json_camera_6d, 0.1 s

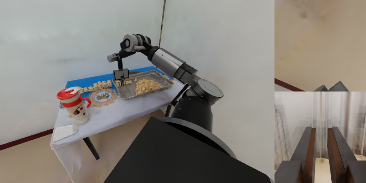R -157 -69 987, 0 81 59, -91 24 -34, 8. L -590 380 -98, 2 81 59, 82 32 -47, 74. Base. Head -55 36. Camera 556, 0 -81 -59
{"right": {"position": [-0.157, -0.069, 0.987], "rotation": [0.418, 0.533, -0.735, -0.908, 0.243, -0.341], "gripper": 0.008}, "left": {"position": [-0.590, 0.380, -0.098], "rotation": [0.570, -0.491, 0.659, 0.822, 0.319, -0.473], "gripper": 0.074}, "base": [0.000, 0.000, 0.000], "head": [-0.960, 0.620]}

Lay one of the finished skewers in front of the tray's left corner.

{"right": {"position": [-0.158, -0.068, 0.988], "rotation": [0.417, 0.534, -0.735, -0.909, 0.241, -0.340], "gripper": 0.007}, "left": {"position": [-0.590, 0.380, -0.098], "rotation": [0.569, -0.491, 0.659, 0.822, 0.319, -0.472], "gripper": 0.074}, "base": [0.000, 0.000, 0.000], "head": [-0.958, 0.620]}
